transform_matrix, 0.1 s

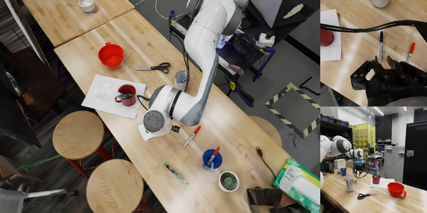R 622 274 44, -31 -15 -94, -47 88 2, 40. Camera 886 531 962, -30 -34 -89, -75 66 0
matrix: -0.825 -0.474 -0.309 0.622 -0.450 0.880 -0.150 0.274 0.343 0.015 -0.939 0.044; gripper: 0.040

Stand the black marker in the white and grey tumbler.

matrix: -0.826 -0.475 -0.304 0.623 -0.450 0.880 -0.151 0.275 0.340 0.012 -0.941 0.043
